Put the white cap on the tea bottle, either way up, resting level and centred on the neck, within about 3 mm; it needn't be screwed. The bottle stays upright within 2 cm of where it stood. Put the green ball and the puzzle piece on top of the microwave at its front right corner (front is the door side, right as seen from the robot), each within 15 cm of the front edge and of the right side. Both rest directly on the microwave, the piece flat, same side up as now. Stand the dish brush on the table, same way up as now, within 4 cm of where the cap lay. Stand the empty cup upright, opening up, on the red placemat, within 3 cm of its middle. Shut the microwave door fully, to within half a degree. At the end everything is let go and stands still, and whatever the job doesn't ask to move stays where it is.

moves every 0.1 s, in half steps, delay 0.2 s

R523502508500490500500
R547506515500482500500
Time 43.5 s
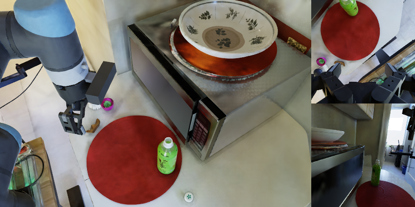C553 R460624329501600502477502403085

R587512528500466500489
R610516533497456501489
R632518543497446501482
R636518543497444501493
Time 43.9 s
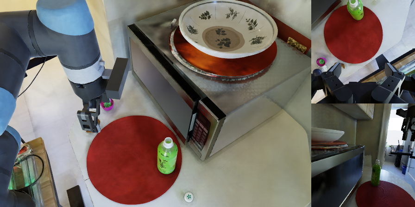C553 R470625332501600502491502400079

R639518545499444502486
R642520545499442502493
R633520542499446502486
R621518537497450501493
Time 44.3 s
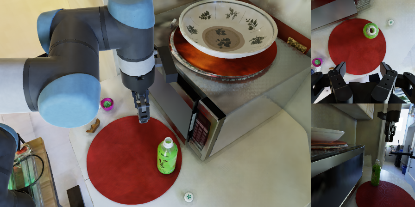C553 R495628340500600501525501403063

R587514528497464501491
R564510522500474500500
R529508509500488500500
R511504504
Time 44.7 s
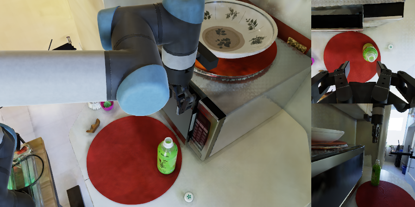C553 R515630347500600500551500414051

hold
hold
hold
hold
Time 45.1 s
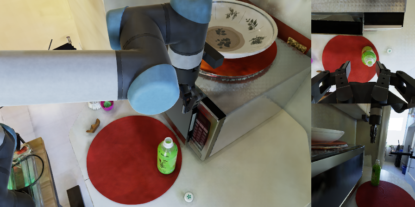C553 R517630347500600500555500416050

R498518515
R497534530
R496560553
R495572563
R509562562
R521542553
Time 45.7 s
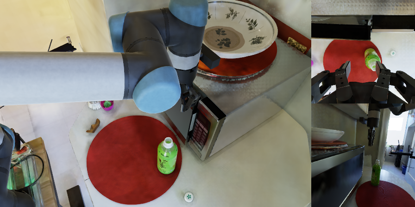C553 R517637354500600500555500416050

R527520533
R522510522
R520502513
R518500512
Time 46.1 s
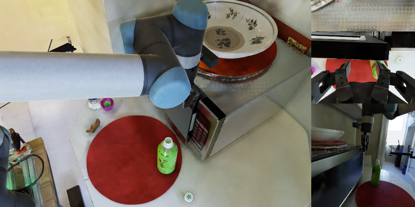C553 R520644362500600500555500416050

R515500510
R512500507
R509502505
R505502503
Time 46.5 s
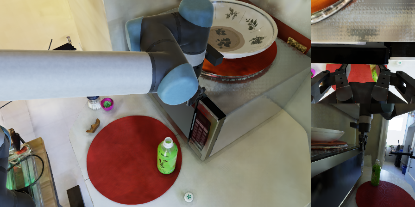C553 R523644364500600500555500416050

R503502504
R503500502
R505500503
R503500502
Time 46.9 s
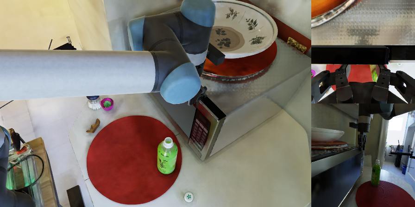C553 R524644365500600500555500416050

hold
hold
hold
hold
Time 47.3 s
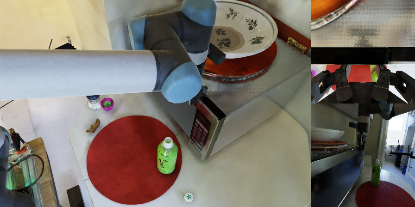C553 R525644365500600500555500416050

R486504483500502500500
R471506466500504500500
R482520426500508500500
R505532400500510500500
R533550379500512500500
R543556377500512500500
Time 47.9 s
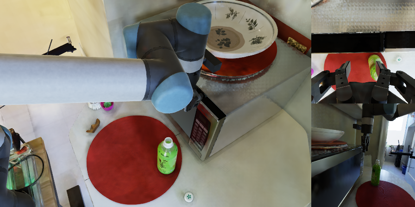C553 R522646357499600500552500415050

R546568377500514500500
R542576379500514500500
R532590385500514500500
R526596391500512500500
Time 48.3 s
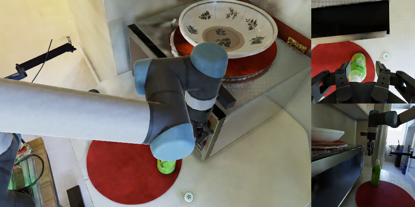C553 R529657336499600500545500411050

R513610402500512500500
R507620410500512500500
R494622433500512500500
R486616447500510500500
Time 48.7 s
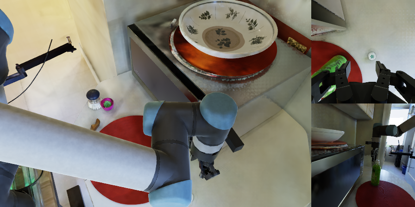C553 R534675317500600500537500407050

R482588471500508500500
R483566481
R492532493
R496516495
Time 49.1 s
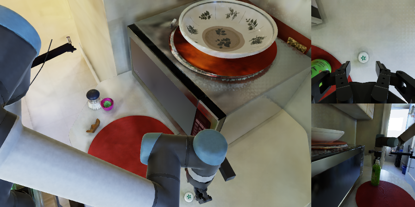C553 R532692308500600500532500405050

hold
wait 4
R498522499
R496544500
R496562500
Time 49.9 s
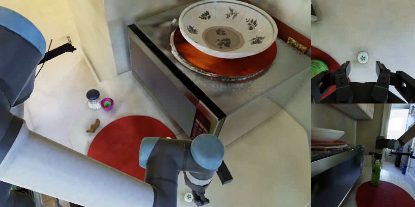C553 R531697308500600500531500405050

R497562501
R500554500
R500548500
R498528499
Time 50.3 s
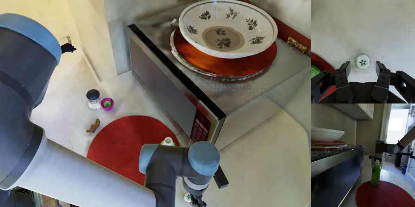C553 R531705308500600500531500405050

R498514499
hold
hold
hold
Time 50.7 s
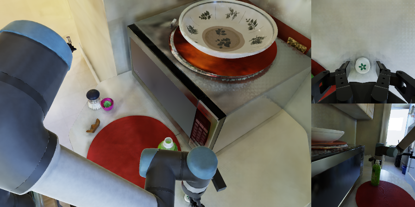C553 R531711307500600500531500405050

R500500500500502500460
R500498500500502500460
R500498500500500500460
R500498500500500500467
R502498501500500500473
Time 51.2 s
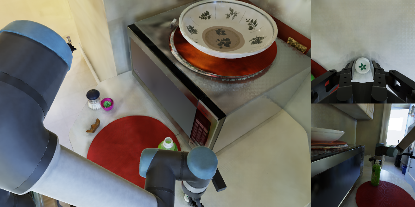C553 R531711307500600500531500405030

R502498501500502500473
R499476502500500500473
R498454503
R497414505
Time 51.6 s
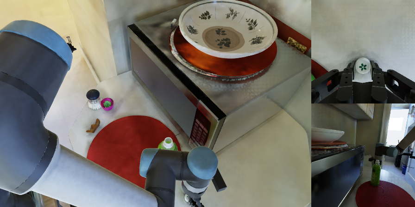C553 R531711307500600500531500405027

R498390508
R498366508
R497360510
R497354510
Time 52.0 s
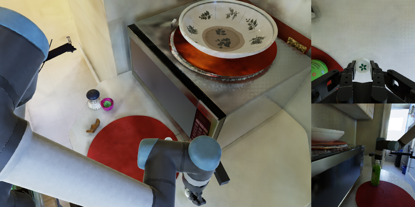C553 R530696308499600500531500405027

R496354511
R486358522
R473364533
R446388557
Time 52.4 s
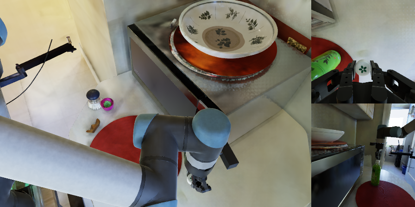C553 R529671310499600500531500405027

R429412575
R417454584
R418480582
R436500563
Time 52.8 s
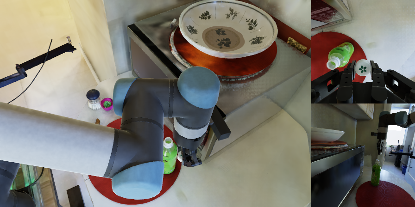C553 R519652320500600500531500405027

R454502545
R481502522
R490502510
hold
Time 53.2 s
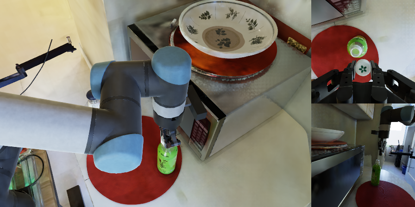C553 R508651330499600500531500405027

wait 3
R515508515
R526516528
R529524530
R522526522
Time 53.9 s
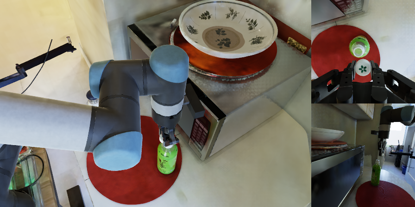C553 R508652331500600500531500405027

R512528511
R506528506
R502522501
R502518501
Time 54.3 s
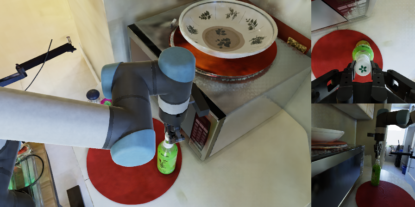C553 R512657336500600500531500405027

R500514500
R500514500
R500514500
R500516500
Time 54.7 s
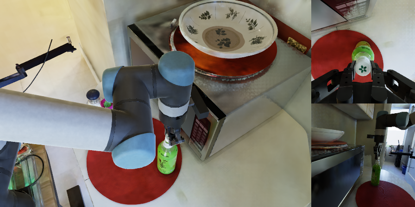C553 R512659336500600500531500405027

R498512499
R498508499
R500504500
hold
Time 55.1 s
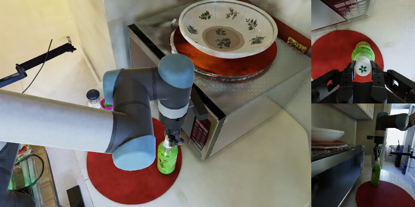C553 R512661336500600500531500405027

hold
hold
R500500500500500500528
R500500500500500500528
R500500500500500500528
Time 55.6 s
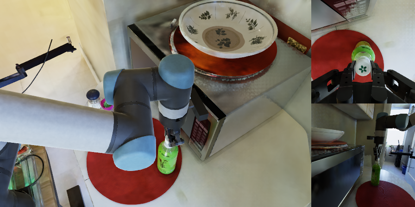C553 R512661336500600500531500405027

R500500500500500500519
R500500500500500500506
hold
hold
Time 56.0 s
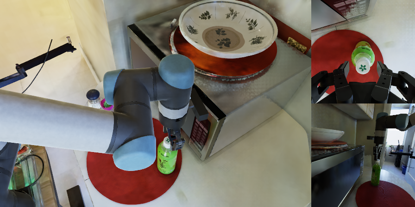C553 R512661336500600500531500405055

hold
hold
R500476500
R500452500
R480420519500500500508
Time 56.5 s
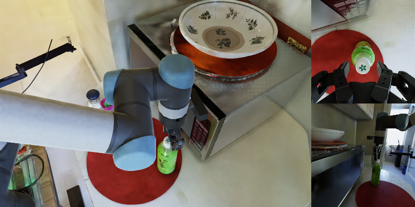C553 R512661336500600500531500405055

R462408536500500500508
R425436568501500498517
R407476586501500498509
R388514598501500498517
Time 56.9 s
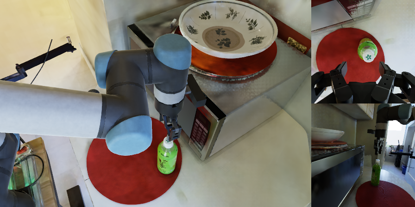C553 R508649340499600500531500405063

R391524597500500500509
R390536595500500500512
R390540595
R390546592
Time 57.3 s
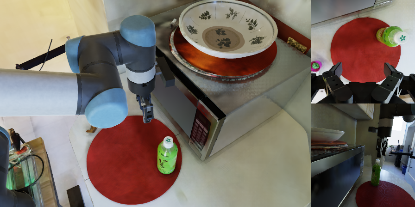C553 R489651357499600500531500405081

R390548590
R392554587
R392558587
R392562587
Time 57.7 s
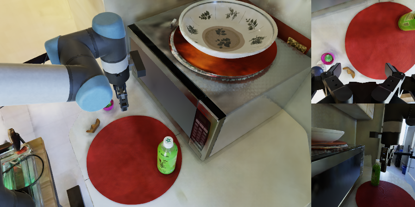C553 R469659373499600500531500405084

R392562587
R397564587
R399568591
R415566588
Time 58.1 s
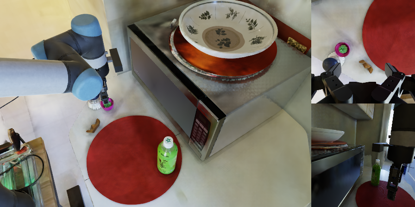C553 R452669387500600500531500405084

R427564586
R453546568
R466534552
R486514524
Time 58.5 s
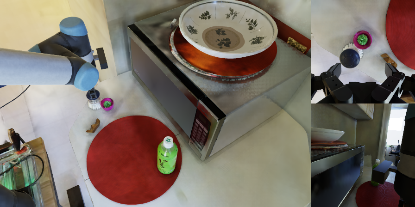C553 R435682404499600500531500405084

R493506512
hold
hold
hold
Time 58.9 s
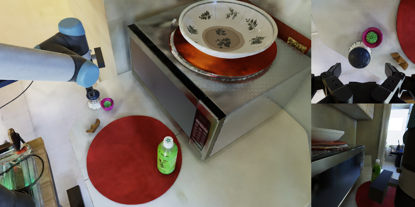C553 R432685409499600500531500405084

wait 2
R500520509
R499542513
R497560514
R498562508
R496558503
R498552499
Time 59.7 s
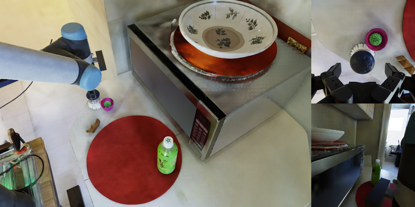C553 R432692411500600500531500405084

R497530498
R497514496
R497502496
R497502496
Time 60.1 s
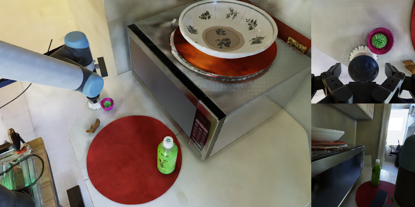C553 R432699412500600500531500405084

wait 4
R500500500500500500460
R500500500500500500460
R500500500500500500460
R500500500500500500460
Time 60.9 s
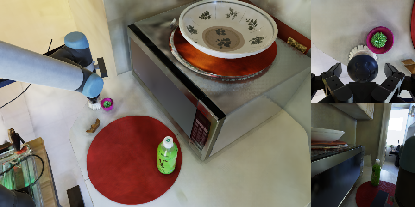C553 R432700411500600500531500405075

R500500500500500500460
R500500500500500500460
R503476495500498500460
R506452490500496500490
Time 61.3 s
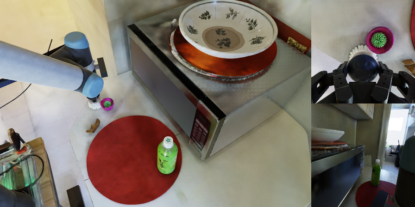C553 R432700411500600500531500405056

R521428454500492500490
R535420425501490498490
R551430391501488498490
R558446379500486500490
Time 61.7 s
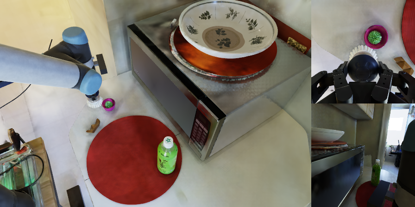C553 R434691407499600500534500406056

R563466366500486500490
R563474361500486500490
R563486361500488500490
R563490361500486500490
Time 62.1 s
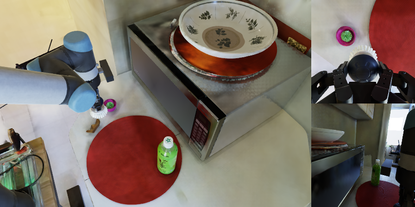C553 R444682384499600500542500409056

R563498361500486500490
R563500361501486498490
R568502361500488500490
R569502364500486500490
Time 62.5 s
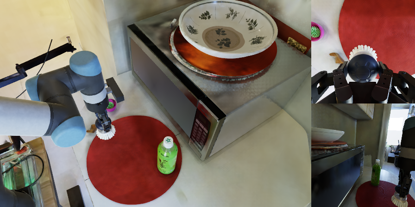C553 R455681359499600500549500413056

R576502368500486500490
R577502369500486500490
R588502375500488500490
R593504378500488500490
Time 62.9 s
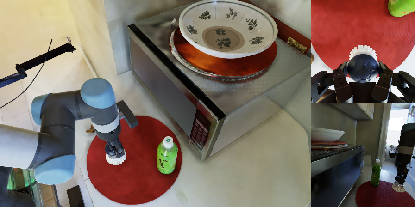C553 R468682335499600500556500417056

R607504390500486500490
R614504398501486498490
R631504424500486500490
R639506442500488500490
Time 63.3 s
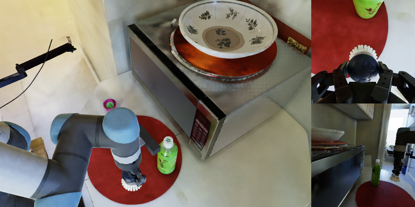C553 R485682314499600500563501422056

R651510472500486500490
R651514488498486499490
R644536500498486499490
R634552501500488500490
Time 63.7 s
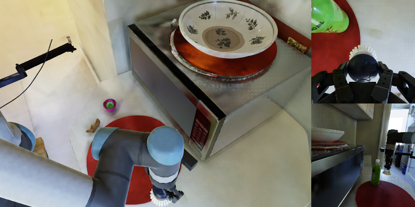C553 R510684305499600500569501428056

R590568499500490500490
R555568501500492500490
R518556501
R509540500
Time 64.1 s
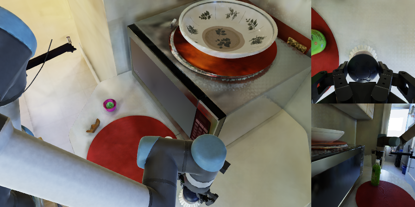C553 R530691305499600500574501432056

R502518501
R502508501
hold
hold
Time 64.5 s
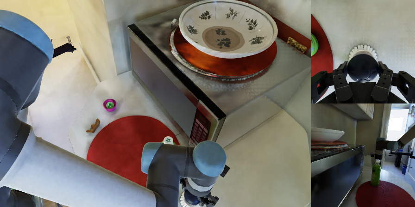C553 R532699305499600500575500434056

R502502501500500500529
R502502501500500500529
R500500500500500500529
R500500500500500500522
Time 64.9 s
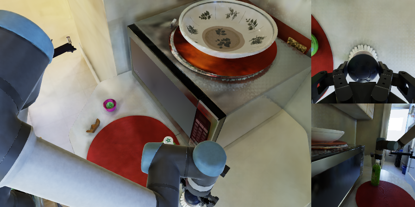C553 R532699305499600500575501434059

R500500500500500500509
hold
hold
R501476498503498499500
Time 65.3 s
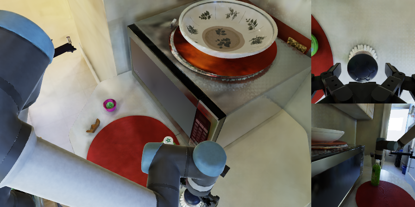C553 R532699305499600500575501434085

R501452498
R490410501504494500500
R478388502504492500500
R443380505507490499500
R416388506508490498500
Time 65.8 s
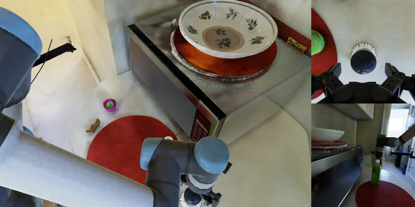C553 R532693305499600502576502435085

R391402515510490499500
R385408521509490500500
R378424535509492500500
R376432546507492499500
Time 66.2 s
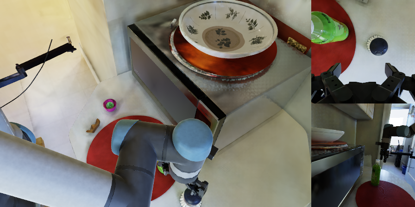C553 R516670307499600507580505441085

R379452566507492499500
R383464579509490500500
R391488597520478502500
R395504607530466500500
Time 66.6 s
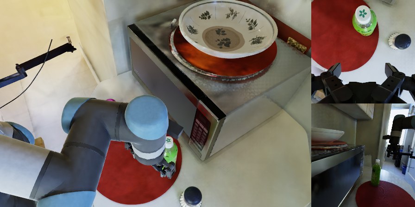C553 R495659316499599512583507445085

R410524617540452502500
R417536621543450501500
R431548624546446503500
R437556625546448500500
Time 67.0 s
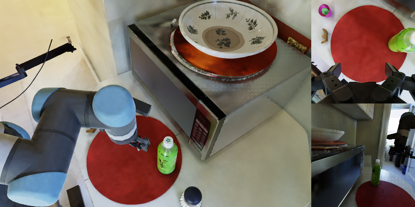C553 R477660335494595530593516467085

R449566625546446500500
R452570624546448500500
R459576624546446503500
R463576621546448503500
